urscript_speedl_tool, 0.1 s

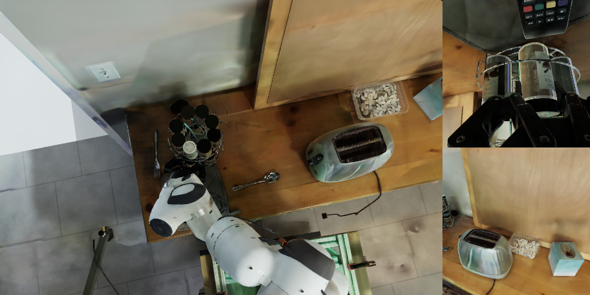R -99 1368 276, 17 70 70, -96 -3 26, 43. Camera 1448, 0 97 23, 100 0 0

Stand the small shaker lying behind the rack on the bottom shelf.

speedl(in_tool([0.000, 0.000, 0.000, 0.00, 0.00, 0.00]), a=5)
rq_move(244)
